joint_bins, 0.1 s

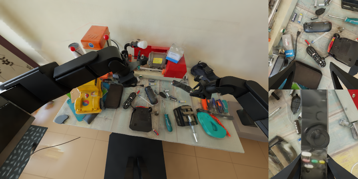R joints -9 50 12 -83 -45 55 57, 474 -360 105, 22 37 -90, 84 -54 -2, 40. L joints 50 -31 -65 111 59 -4 -79, 477 30 233, 12 -39 -91, -96 -29 -1, 66. Torso joints 20. Base. Camera 216 25 594, 49 -1 -87, 0 -100 1

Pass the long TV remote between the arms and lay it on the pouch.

128 128 129 125 126 128 130 75 135 126 119 129 128 128 134 169 128 128 128 128
